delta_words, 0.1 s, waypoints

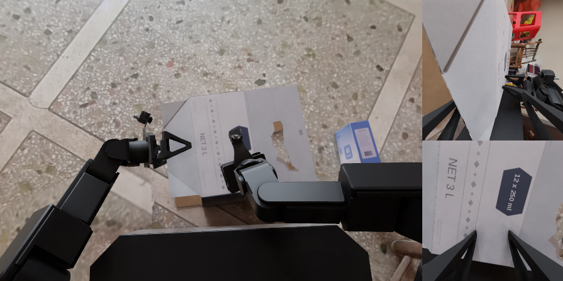R 100 780 117, -9 96 28, 94 -1 33, 56. L -51 785 165, 93 34 12, 34 -94 4, 100. Camera 950, 3 97 24, 100 -4 0

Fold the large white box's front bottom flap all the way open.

R left 4 down 2 near 10 tipnear 2 ccw 1 open 1 L up 6 away 4 tipaway 0
